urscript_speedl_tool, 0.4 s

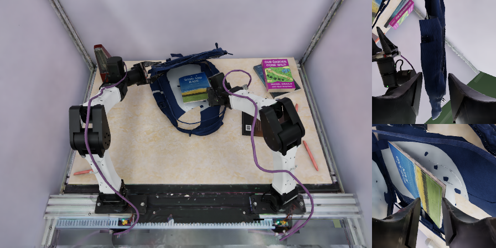R 82 878 630, -4 77 64, 11 64 -76, 32. L -137 721 661, 76 27 60, -26 -71 65, 40. Camera 956, -3 88 48, 100 3 0

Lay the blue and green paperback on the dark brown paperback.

speedl(in_tool([0.066, -0.003, 0.007, 0.06, -0.27, -0.31]), a=5) # right
rq_move(163) # right
speedl(in_tool([0.000, -0.001, 0.000, 0.00, 0.00, 0.00]), a=5) # left
rq_move(213) # left
